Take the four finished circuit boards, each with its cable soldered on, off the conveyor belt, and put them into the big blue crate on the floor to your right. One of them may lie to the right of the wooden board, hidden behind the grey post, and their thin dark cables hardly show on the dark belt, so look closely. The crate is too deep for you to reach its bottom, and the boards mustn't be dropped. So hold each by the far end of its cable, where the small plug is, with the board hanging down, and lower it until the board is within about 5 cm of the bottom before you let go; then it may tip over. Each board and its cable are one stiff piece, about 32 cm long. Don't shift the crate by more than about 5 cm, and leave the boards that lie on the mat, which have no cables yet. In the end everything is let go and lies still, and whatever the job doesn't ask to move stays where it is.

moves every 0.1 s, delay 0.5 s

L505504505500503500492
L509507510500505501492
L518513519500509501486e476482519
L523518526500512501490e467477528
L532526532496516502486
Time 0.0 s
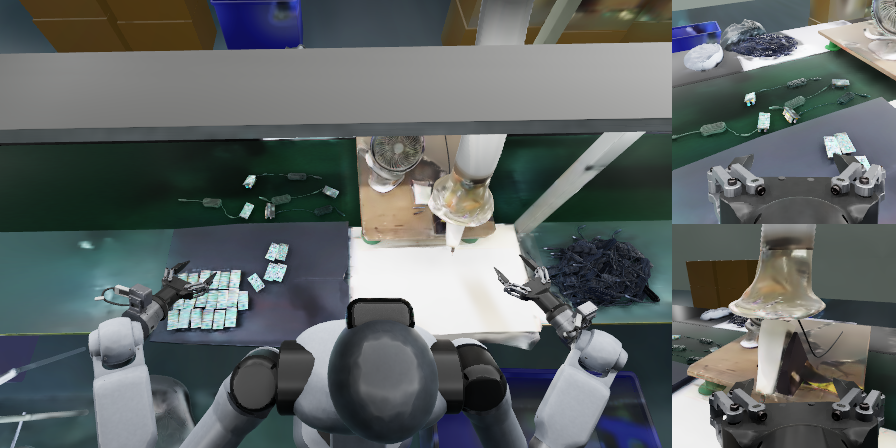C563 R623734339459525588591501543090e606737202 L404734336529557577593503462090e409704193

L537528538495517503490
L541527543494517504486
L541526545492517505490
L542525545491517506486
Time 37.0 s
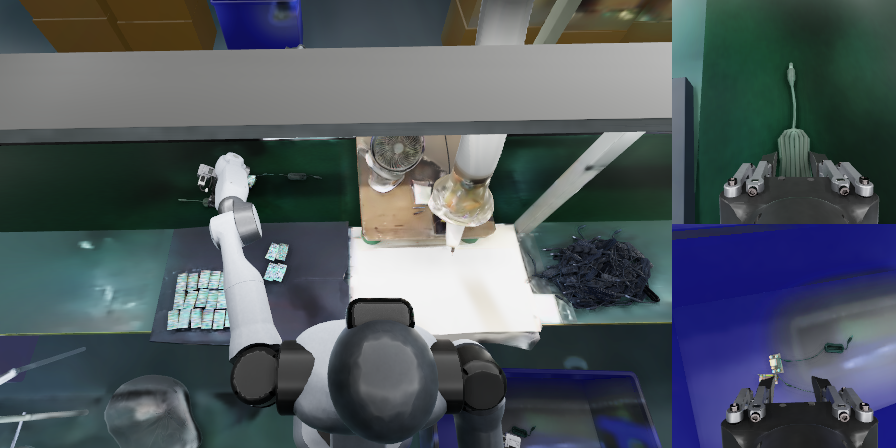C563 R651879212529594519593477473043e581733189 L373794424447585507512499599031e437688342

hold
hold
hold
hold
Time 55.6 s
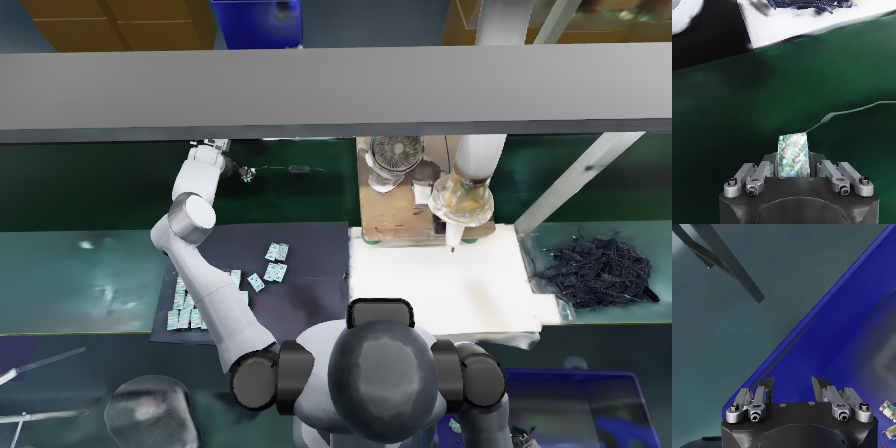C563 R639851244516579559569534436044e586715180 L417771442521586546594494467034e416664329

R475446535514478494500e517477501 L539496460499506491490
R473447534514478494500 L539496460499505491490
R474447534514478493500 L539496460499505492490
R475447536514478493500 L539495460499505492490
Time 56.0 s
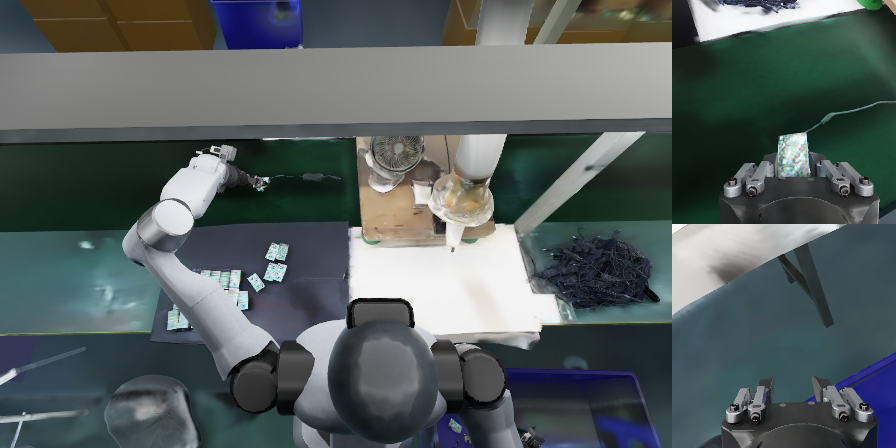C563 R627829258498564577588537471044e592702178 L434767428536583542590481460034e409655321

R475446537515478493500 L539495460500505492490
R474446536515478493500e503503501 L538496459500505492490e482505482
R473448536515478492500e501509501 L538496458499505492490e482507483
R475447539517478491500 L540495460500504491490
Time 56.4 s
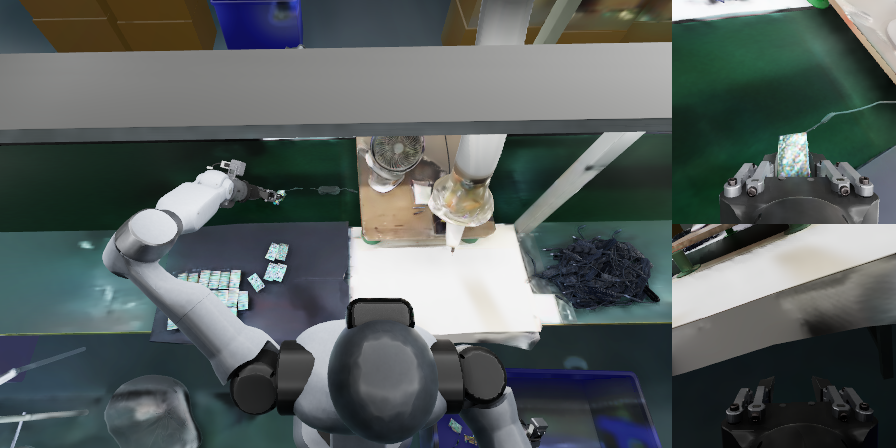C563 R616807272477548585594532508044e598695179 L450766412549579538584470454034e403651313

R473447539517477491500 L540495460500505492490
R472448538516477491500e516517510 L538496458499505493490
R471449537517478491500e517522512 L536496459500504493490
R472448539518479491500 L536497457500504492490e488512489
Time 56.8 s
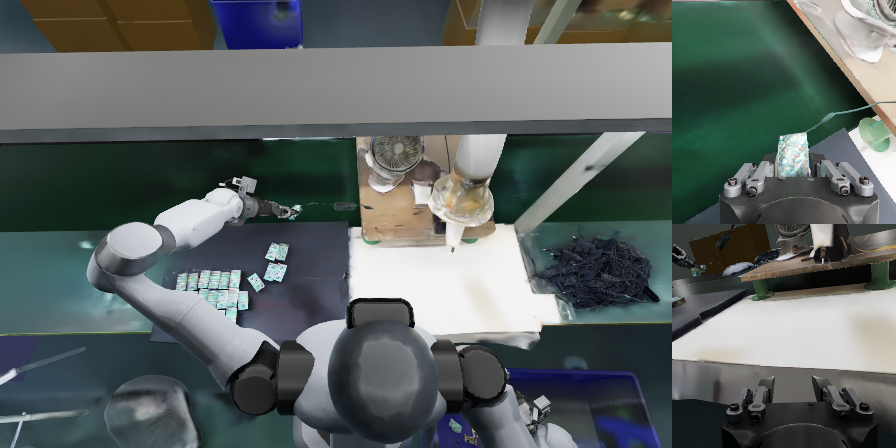C563 R604785285453533582588518543044e602693180 L465766396560573534577461449034e398652306

R471449537517478490500 L533499458499504493490e489513491
R470448536517479490500 L532498462499504494490
R470448535518479490500 L528497467500503495490
R470449534518480490500e542518541 L524498470500503495490
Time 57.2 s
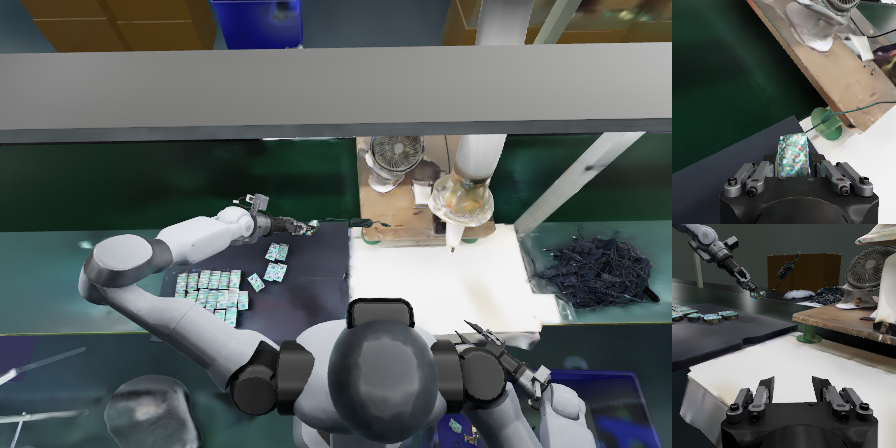C563 R592764300431521570570495571044e609697184 L481765381569566530569453444034e393654302

R473453530517482490500e539514543 L519498476499502496490
R476457526515484491500 L515499481499502497490
R481465521512487493500 L512498487
R484471518510490494500 L509498490500501498490e497506498
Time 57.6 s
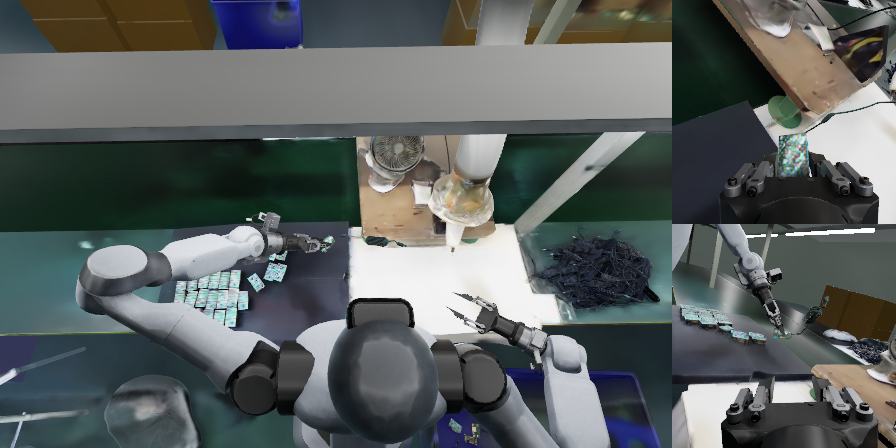C563 R580744315415516551544468584044e622704195 L495765365576559526562448441034e390658299

R489480513507493496500 L505498495e497505497
R493485510505495497500 L501499499
R498493506503498498500 L500498501
R500497503 L500498502
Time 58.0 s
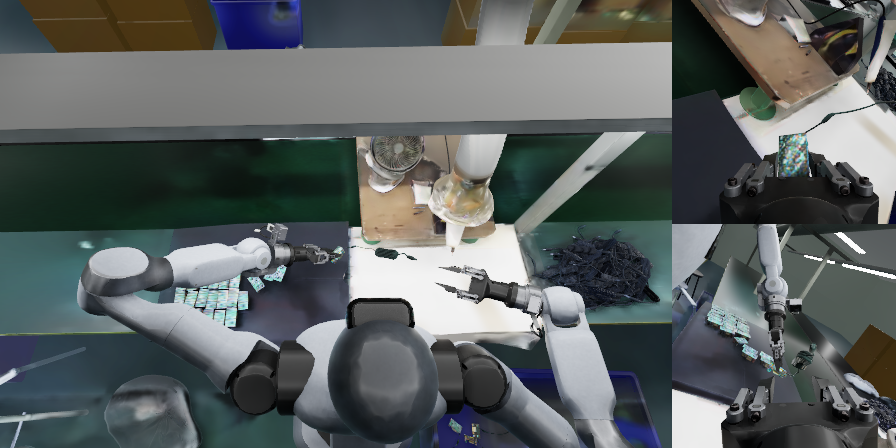C563 R569726326407517532518445582044e637707212 L502765356579556524557444440034e389660299

L501498502
L500498501
L500499501
hold
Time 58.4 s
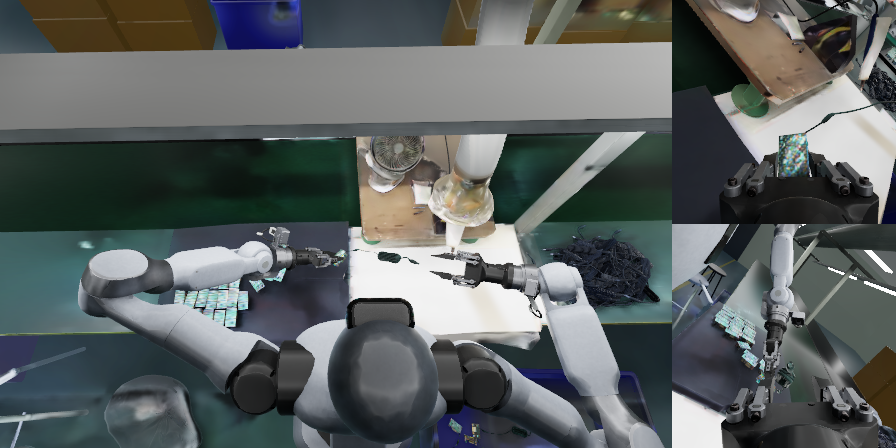C563 R564718330405519524507437578044e644706223 L504765354580555523556443439034e389662298

hold
hold
hold
R494501501
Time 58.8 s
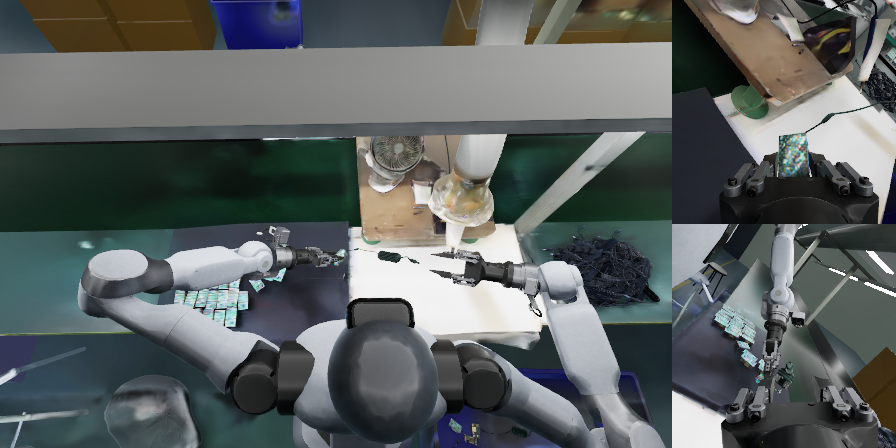C563 R564718331405519524507437577044e644706224 L504764354581555523556444439034e389662298

R487502501
R478504501
R473506503
R474506503499499500492
R478505502499499500492e504503511
R484503501500499500490e503505509
R487502501500499501494
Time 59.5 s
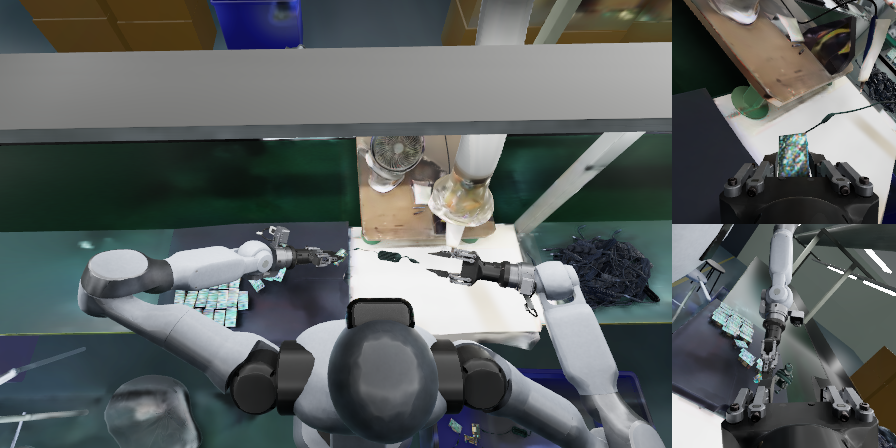C563 R561718332405520525507436577044e644706224 L504764355581555523556444439034e389661298

R493502501500499500465
R497501499499499500467
R499500499499499500479
R499500499500500500493
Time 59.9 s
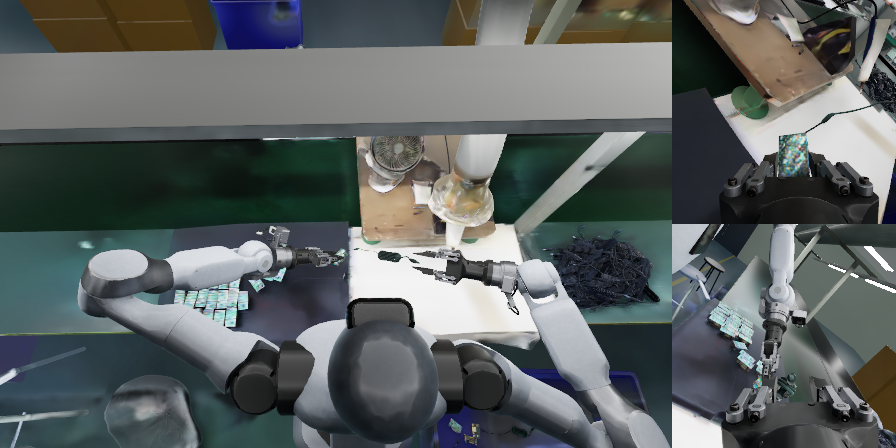C563 R552720333405520525507436577036e646705228 L504764354581555523556444439034e389661298

R499501499500500500493
R499501499500500500493
hold
hold
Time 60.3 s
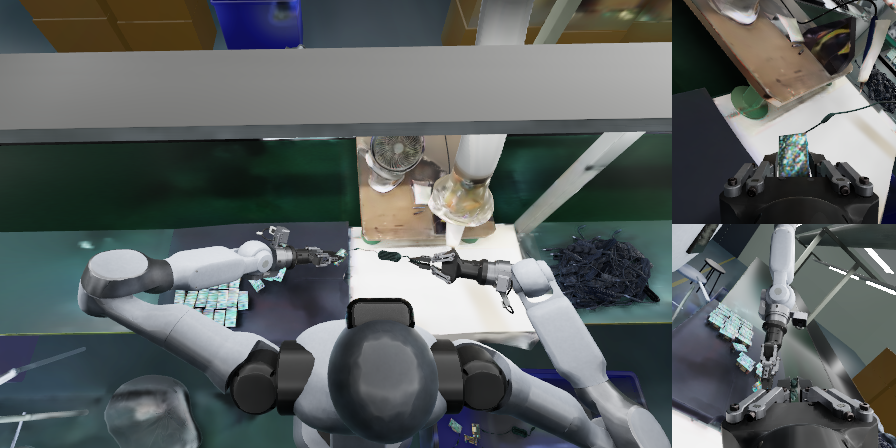C563 R550721334405519525507436577008e647706229 L504764354581554523556443439034e389661298

hold
hold
L500500500500500500517
L500500500500500500517
L500500500500500500514
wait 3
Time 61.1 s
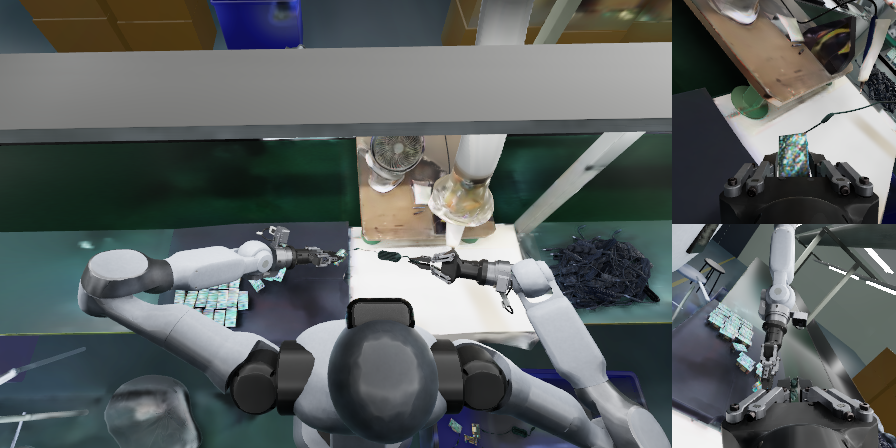C563 R550721334405519525507436577008e647706229 L504764354581554523556444439034e389662298

hold
L495497499500500500507
L491494498500500500507
L483488497500499500505
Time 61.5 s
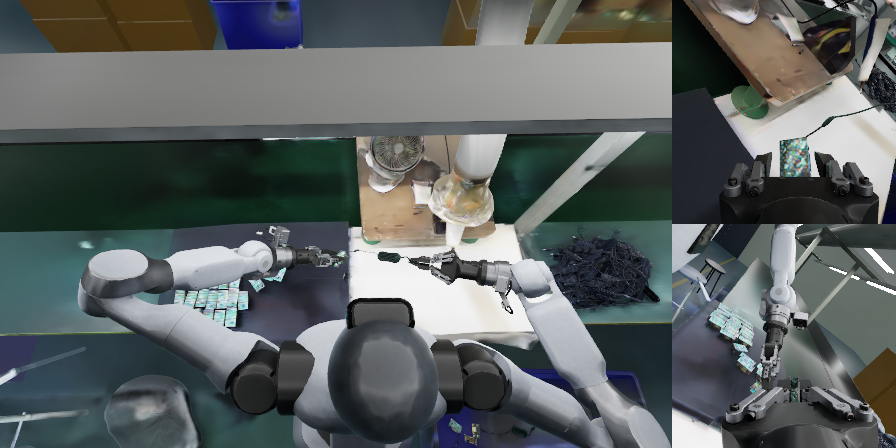C563 R549721333405519525507436577008e647706229 L504765354580555523556444439049e388661298

L477484495
R507498497498502500493 L470480496
R514497494496504500493 L465477496
R524493490494508500493 L465478499
R532492486492511500493 L468479500e481580429
R544490481490515499493e462511451 L473482502e492602435
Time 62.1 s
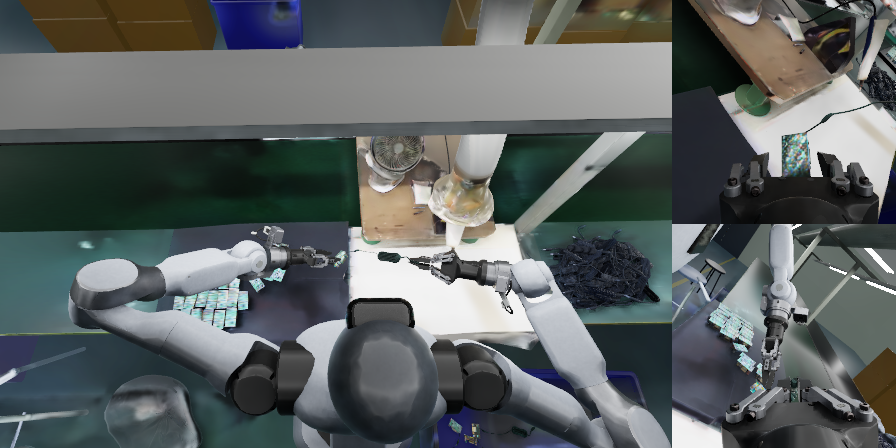C563 R550721333405519525507436577008e646706228 L499762353580555523556444439056e385662290

R552489477489519498493 L480479507502498497500
R557487475489522496493 L486483506503499498500
R558488473489522495493e456479453 L487492502
R559487473490523494493e457467457 L493497499
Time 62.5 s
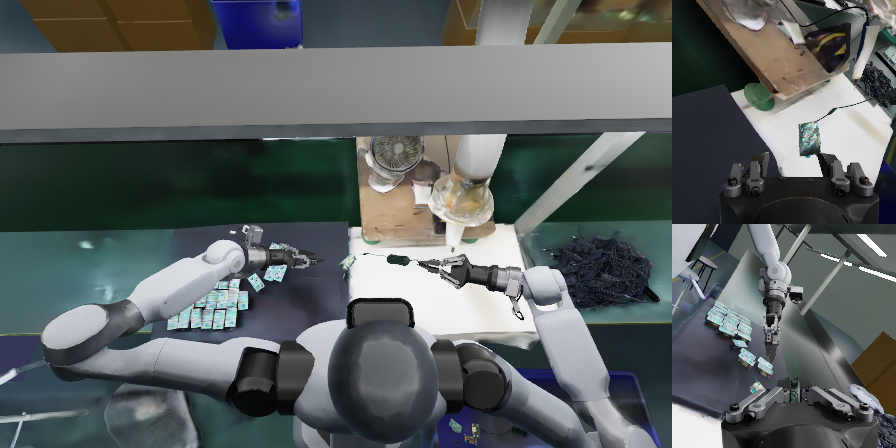C563 R557720330407522531513443581008e640709219 L485755349579557522557444439056e378671268

R561489472489524493493 L497499500
R560487470490525492493
R559485470491525492493e456459472 Le499493503
R557484469492523491493e456451476 Le499492503
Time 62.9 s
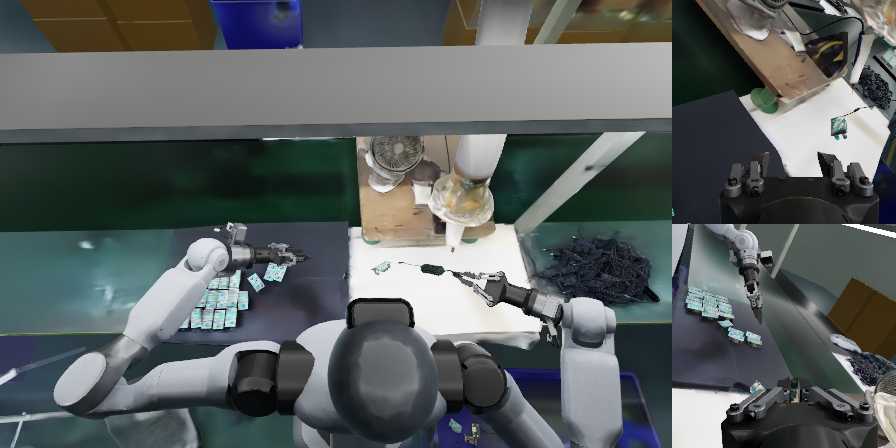C563 R579715322420532550534456583008e624710199 L477749350580555524556444439056e377693252

R557485467491523490493
R556484465492522491493
R556485463493521491493e466472492
R555488461494520492493e471475495
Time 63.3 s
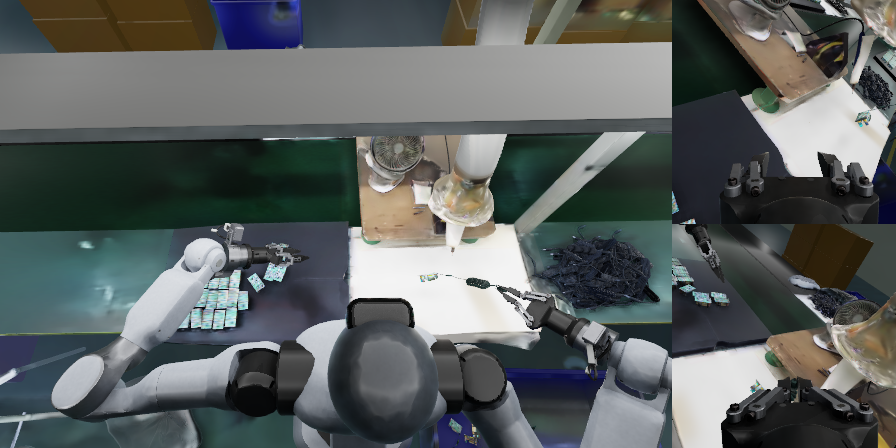C563 R604710311445548569558463573008e607699184 L475749350580555524556444439056e377692251

R555491459493520492493
R554498459494518495493
R552504458495517497493
R550514457495516499493 Le499493503
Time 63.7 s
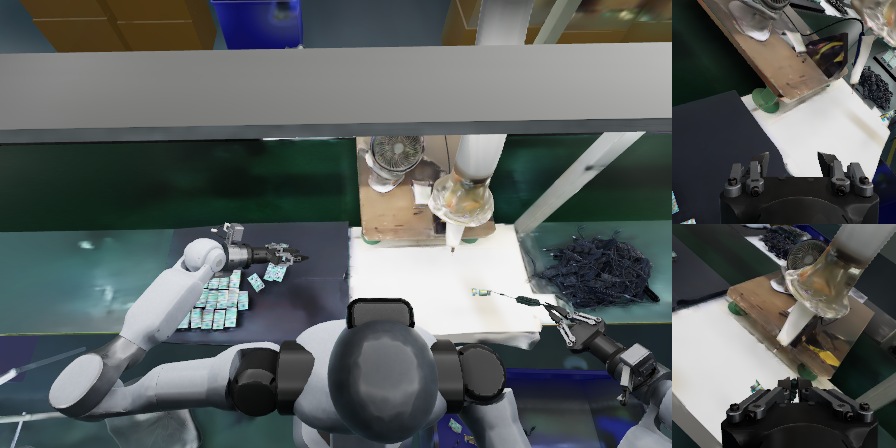C563 R628704298476561575574461555008e592684176 L475749349580555524556444439056e377690251

R547521457495515500493e501504500 Le499493503
R543531460496513503493e506508500
R539537464497512505493
R534545466496511506493
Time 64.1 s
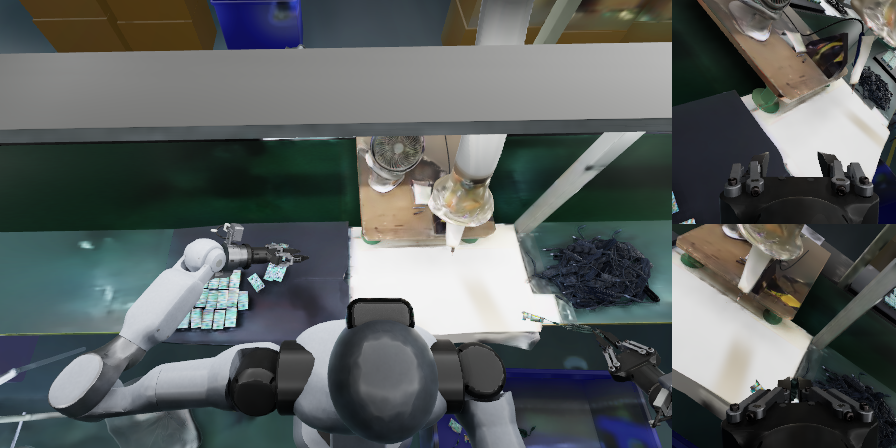C563 R650702282502569572582458538008e583677174 L475749349580555524556444439056e377690251

R530550468497510506493
R524555472497509507493
R519558474497508508493
R514561478498508509493
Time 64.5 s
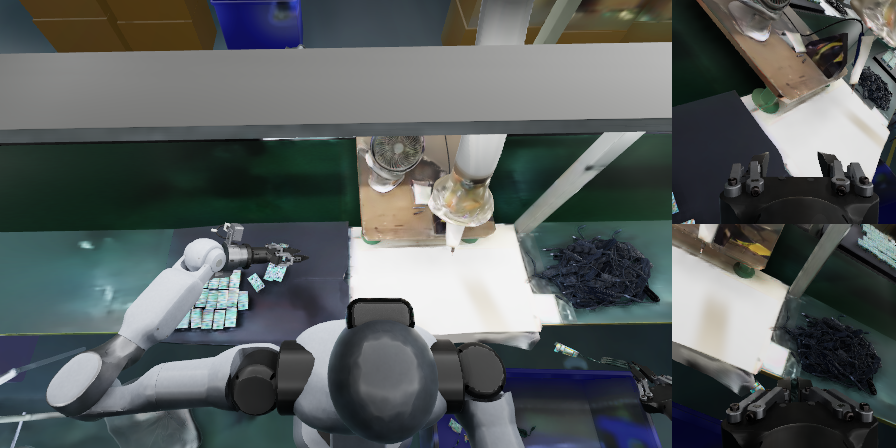C563 R670712265516574565589461523008e583677174 L475748350580555524556444439056e377688252

R511563479498508509493
R506565482498508509493e512510503
R504565484499508508493e512510503
R499567485499507508493
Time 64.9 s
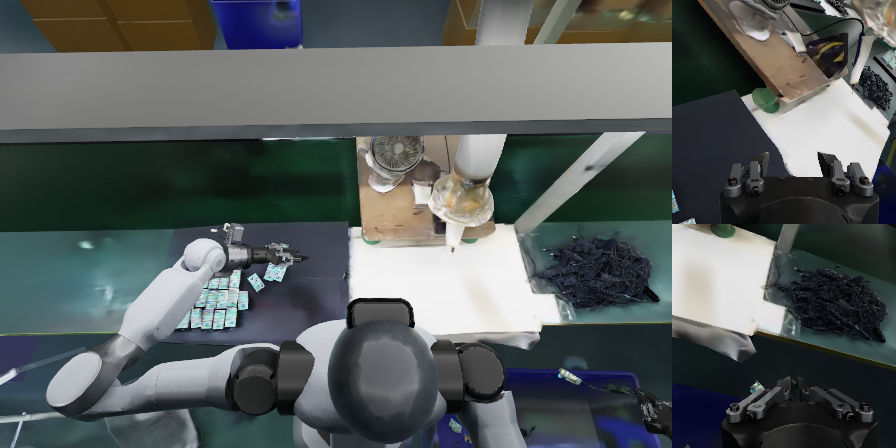C563 R682733253518579558594469513008e587681175 L475749349580555524556444439056e377688252

R497567486499507508493
R495567490499507508493
R494567491499508507493 Le500495503
R493567492499508506493 Le500495503
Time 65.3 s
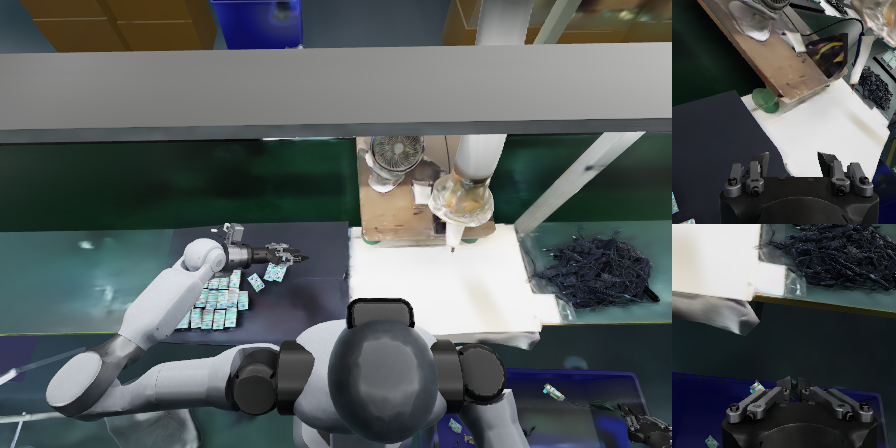C563 R686759245515583553598481502008e592686176 L475749349580555524556444439056e377688252

R492567493499508506493
R491567495499508505493
R490567495499508504493
R489567495498508504493
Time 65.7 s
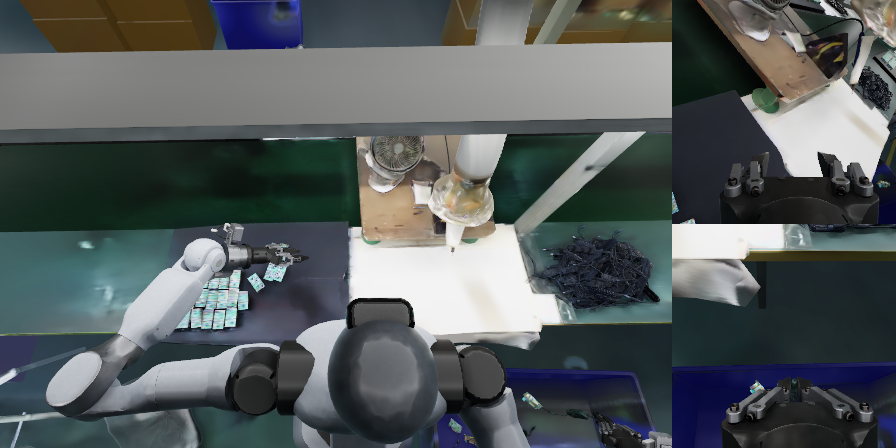C563 R686786239512586550599491492008e595695178 L475748350580555524556444439056e377688252

R489567495498508504493e504532513
R489567496498508503493
R490567497497509502493
R489567498497509501493
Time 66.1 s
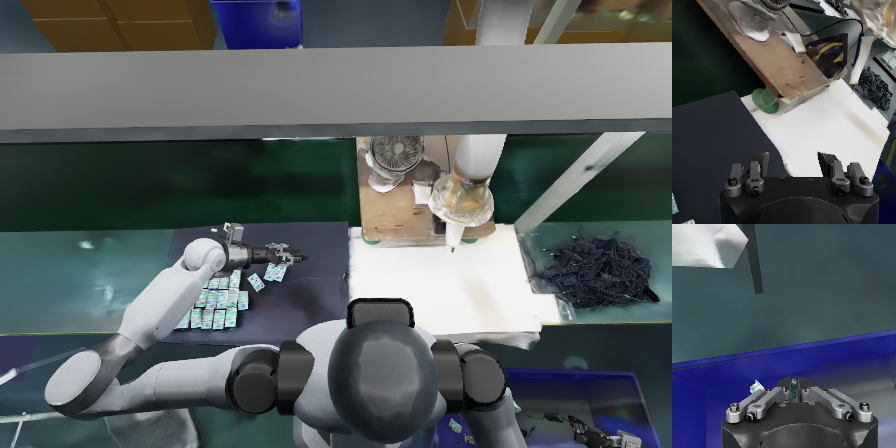C563 R683813236512587547598498480008e596708181 L475748349580555524556444439056e376687252

R488568498497509501493
R487566498497509500493
R488563499496509500493
R487558500496509500493
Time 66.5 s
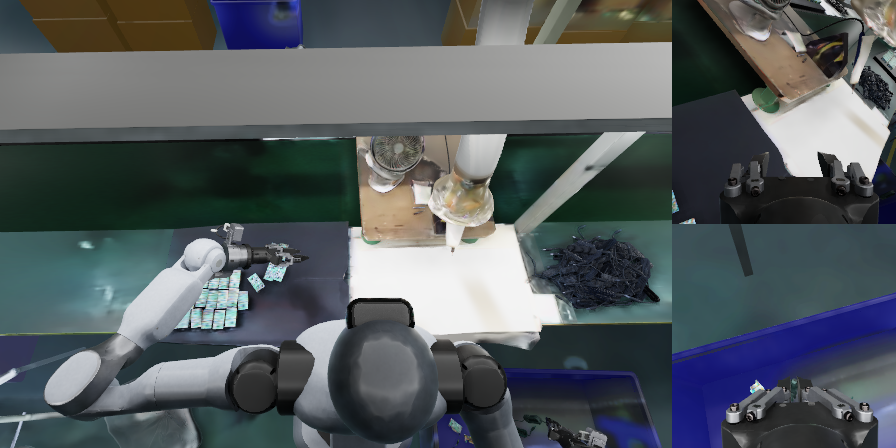C563 R679840233514590542595500468008e597722187 L475749349580555524556444439056e376687252

R488553501496508500493
R488547501496507500493
R489542501495506499493
R490536502496505499493
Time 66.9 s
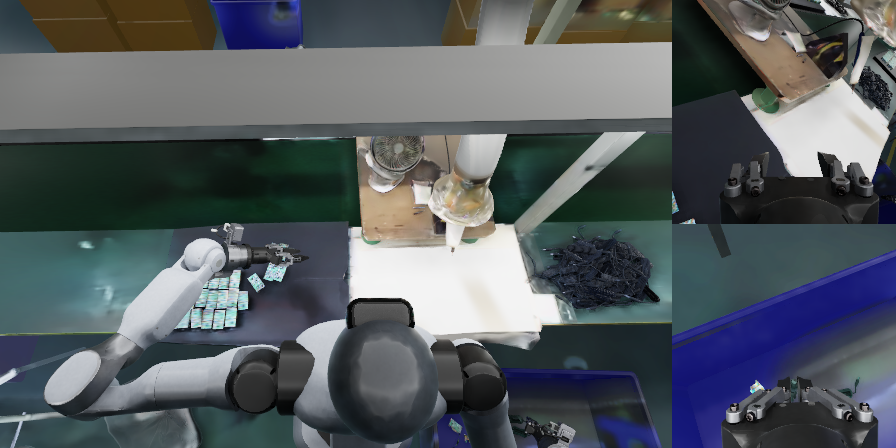C563 R676866232519591536590498457008e596737196 L475749349580555524556444439056e376687252

R489532502496505500493
R492526500496505499493
R494521501497504499493
R495516501
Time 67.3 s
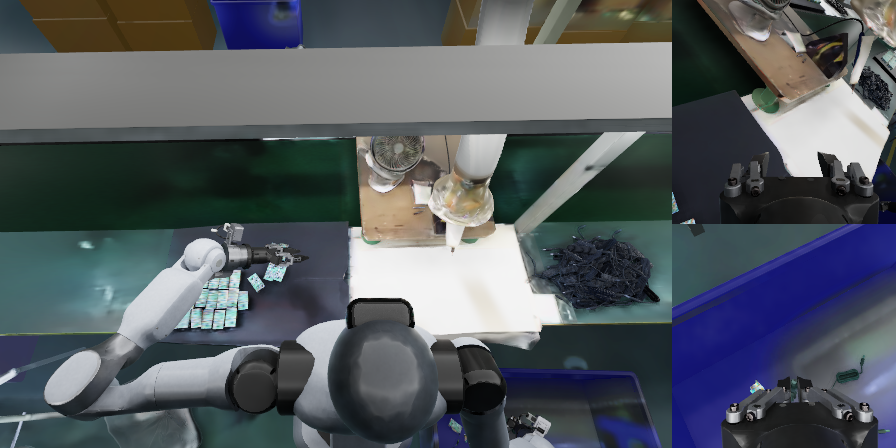C563 R672887232524593528585494447008e595749208 L475749349580555524556444439056e376687252

R496512500499501500493 Le500495503
R501505500 Le500495503
hold
R503499500
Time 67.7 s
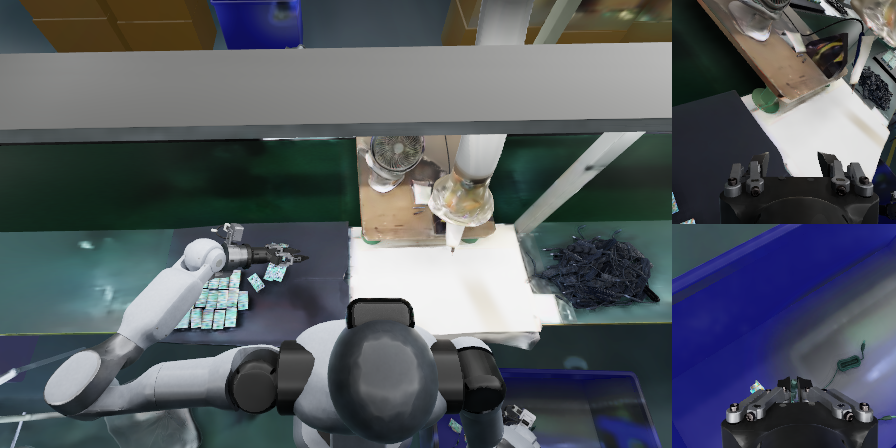C563 R668899233528594521580489442008e595755217 L475749349580555524556444439056e376687252

R503499501
R502499501
hold
hold
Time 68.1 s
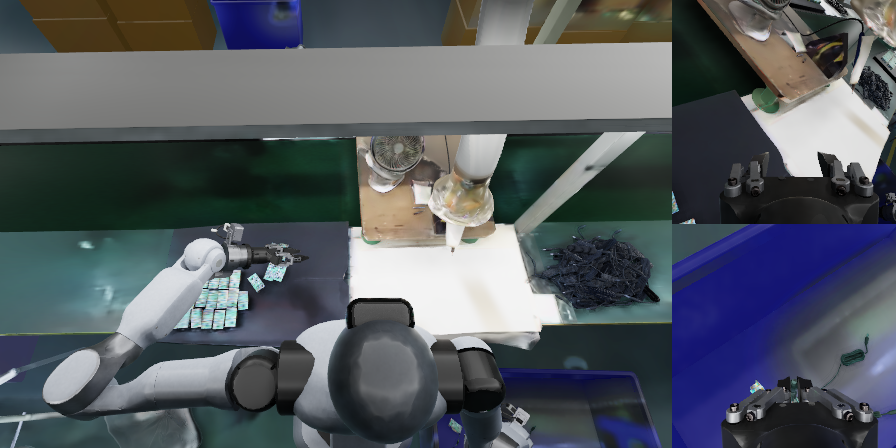C563 R666903232528594519579489440008e596758221 L475749349580555524556444439056e376686253

hold
hold
R500500500499500500537
R500500499499500500537
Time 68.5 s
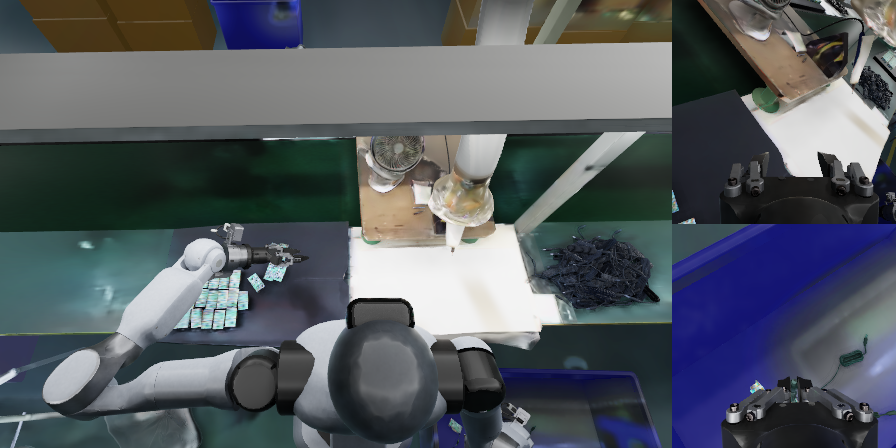C563 R667903233528594519579488440008e596758221 L475749349580555524556444439056e376686253

R499500500500500500529
R498501499500500500510
R498501499
R498501499
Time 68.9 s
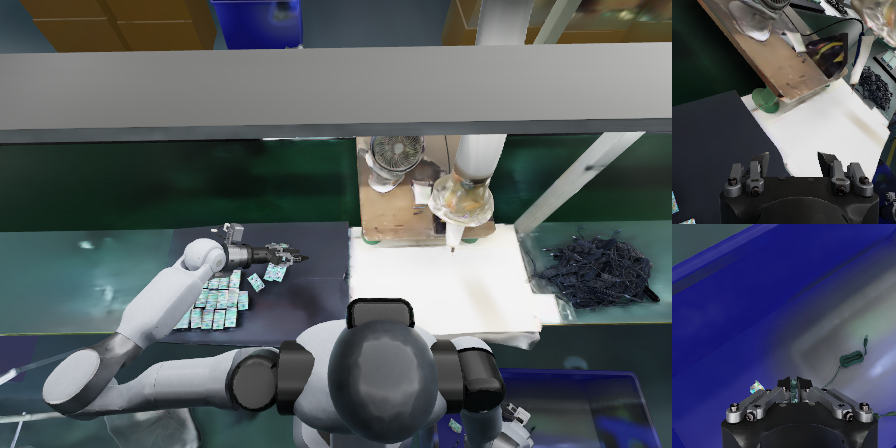C563 R667903233528594519579488440011e596758221 L475749349580555524556444439056e376685253

hold
hold
hold
hold
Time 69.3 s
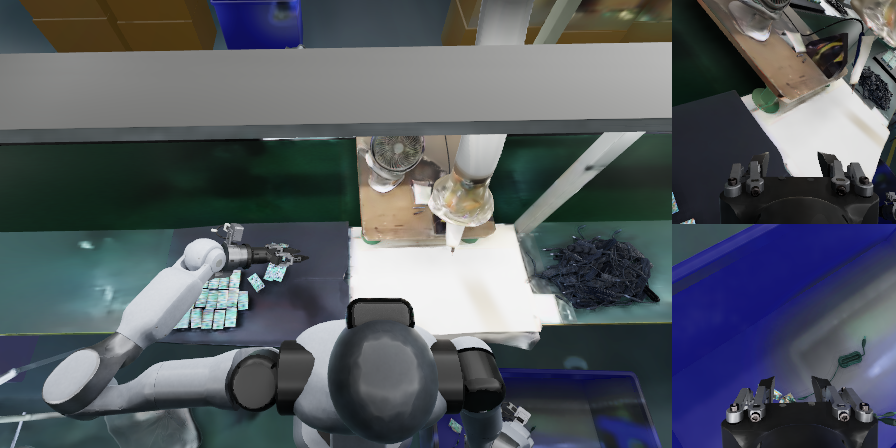C563 R668902233529594519579488441043e596757221 L475749349580555524556444439056e376685253

R500492500
R499483500
R501468500
R502457502
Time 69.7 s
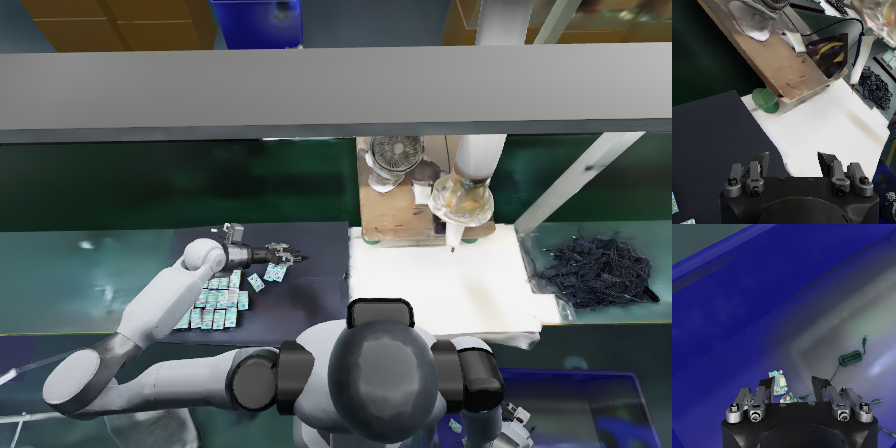C563 R667903233529594519579488441043e596757220 L475749349580555524556444439056e376685253

R503442502
R502432503
R503432503e486458457
R502437504e493457463
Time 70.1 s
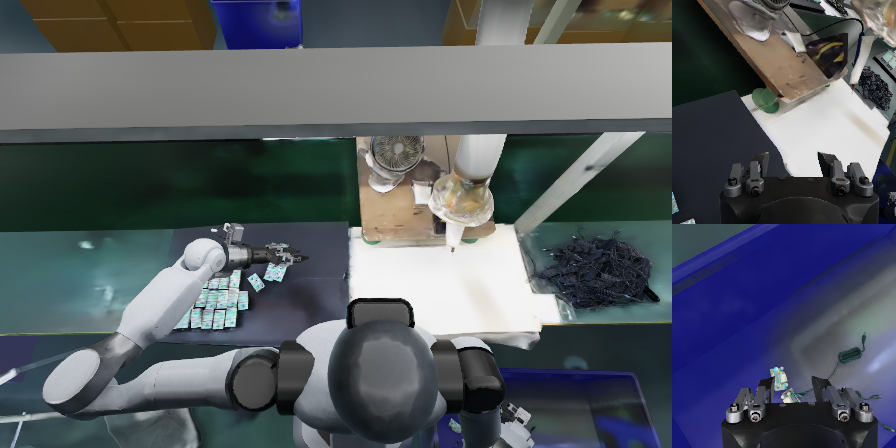C563 R666899232528595518579488440043e592755215 L475749349580555524556444439056e376685253

R500449502
R499458503
R500470502
R501478502e510474486
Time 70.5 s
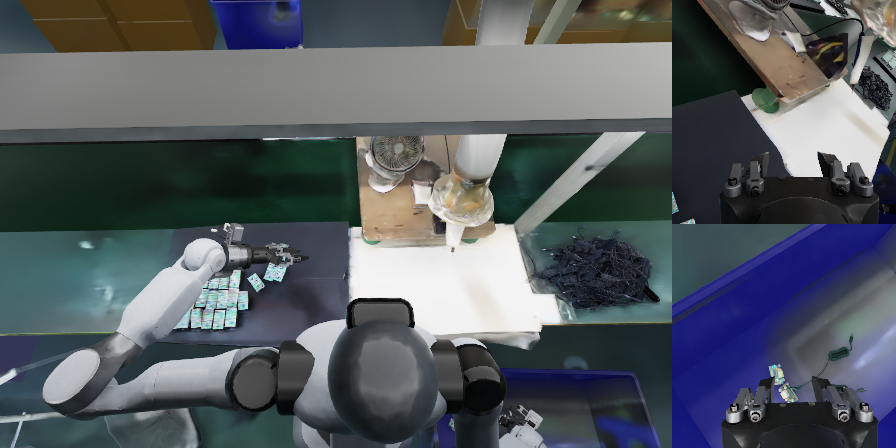C563 R665876230528594518579488440043e583744198 L475749349580555524556444439056e376685253

R501489502e513480490
R501496500
R500499502
R502498502
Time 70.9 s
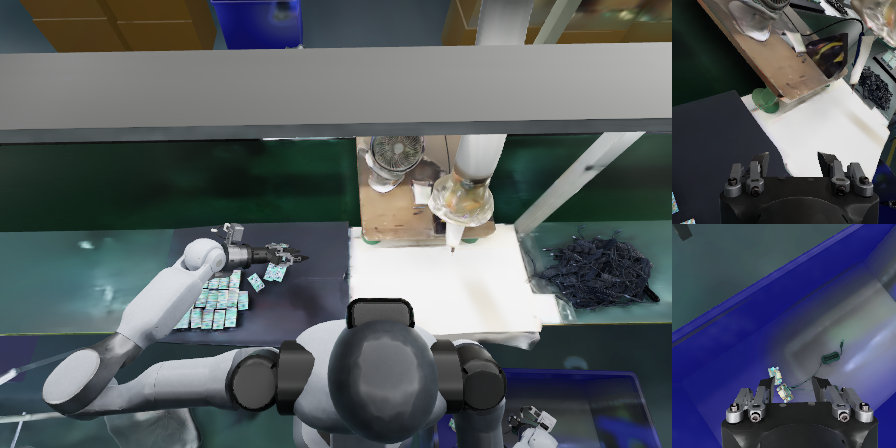C563 R664857230528594518579488440043e581731187 L475749349580555524556444439056e376685253

R502499501
hold
hold
hold
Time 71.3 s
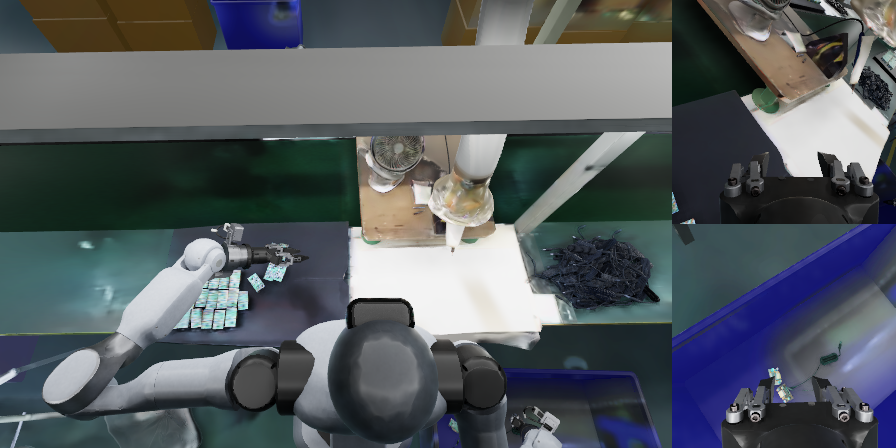C563 R664854230528594518579488440043e583725184 L475749349580555524556444439056e376685253

hold
hold
hold
hold
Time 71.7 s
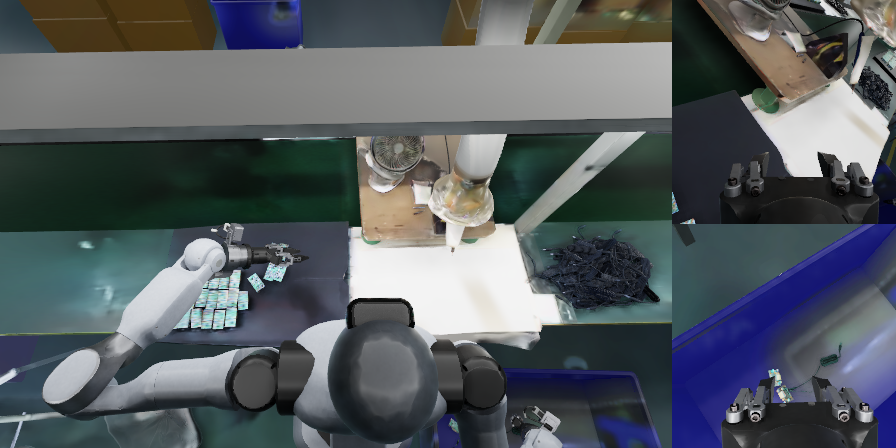C563 R664853231528594519580488441043e583725184 L475749349580555524556444439056e376685253

hold
hold
hold
hold
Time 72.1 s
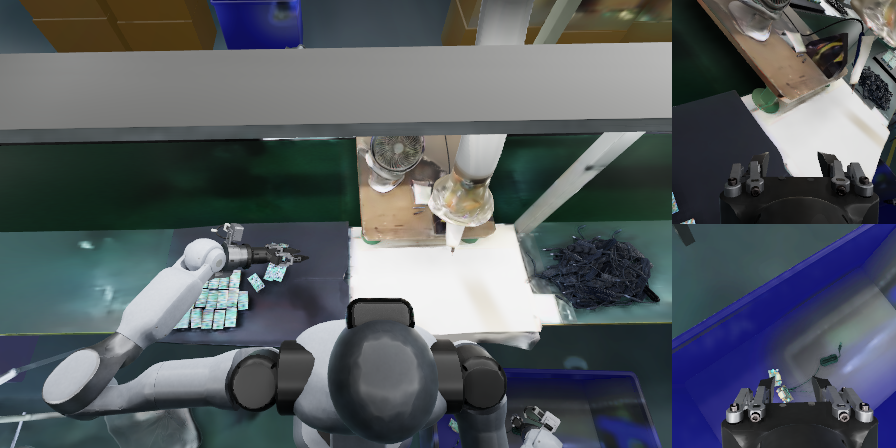C563 R664853231528594519579488441043e583725184 L475749349580555524556444439056e376685253

hold
hold
